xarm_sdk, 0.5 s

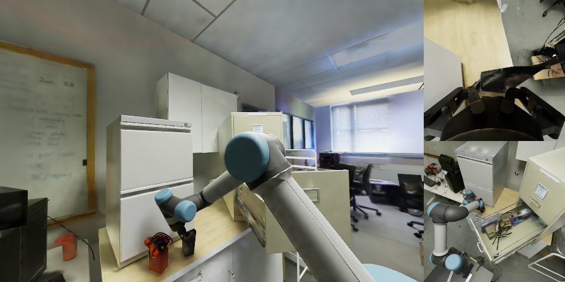R 653 178 67, 11 -43 -89, -98 11 -18, 54. Camera -33 511 543, 81 -59 3, -59 -81 -2
arm.set_servo_cartesian([653.3, 177.5, 66.6, -168.7, -24.1, -101.2])
arm.set_gripper_position(538)

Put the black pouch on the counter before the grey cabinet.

arm.set_servo_cartesian([653.1, 177.1, 56.7, -168.8, -24.4, -101.1])
arm.set_gripper_position(158)
